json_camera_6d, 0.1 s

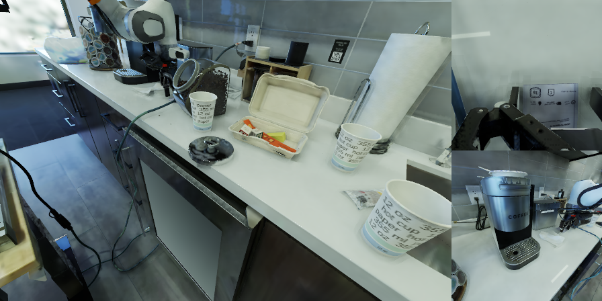R -243 -236 829, -5 81 59, -68 -46 57, 79. Camera 302, 9 -82 -56
{"arm": {"position": [-0.243, -0.236, 0.829], "rotation": [-0.736, 0.371, -0.567, -0.676, -0.462, 0.574], "gripper": 0.079}}

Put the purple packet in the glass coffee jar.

{"arm": {"position": [-0.236, -0.234, 0.837], "rotation": [-0.728, 0.375, -0.574, -0.683, -0.464, 0.564], "gripper": 0.078}}
